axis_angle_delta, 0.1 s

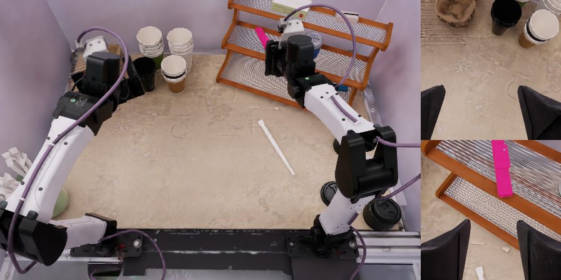R 507 -188 235, 91 14 -38, 15 -99 1, 52. L 345 258 295, 82 19 -54, 31 -94 14, 86. Camera -181 7 971, 48 0 -88, 1 -100 0

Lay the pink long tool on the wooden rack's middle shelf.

right position: -2.1 -0.1 0.0; rotation: 0.07 0.01 -1.00 5.7; gripper: 5.2
left position: 0.0 0.0 0.0
